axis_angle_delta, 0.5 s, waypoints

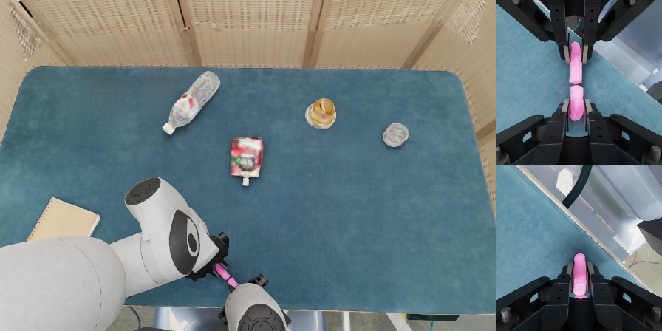R 221 -2 31, 12 15 -98, -76 65 0, 14. L 273 62 33, -30 -35 -88, -76 65 0, 16. Camera 242 -35 859, 35 6 -94, 12 -99 -2

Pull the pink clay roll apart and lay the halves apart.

right position: -1.7 -2.1 2.2; rotation: 0.32 -0.48 0.81 0.1; gripper: 0.0
left position: 1.7 2.1 2.1; rotation: -0.25 0.97 0.04 0.2; gripper: 0.0
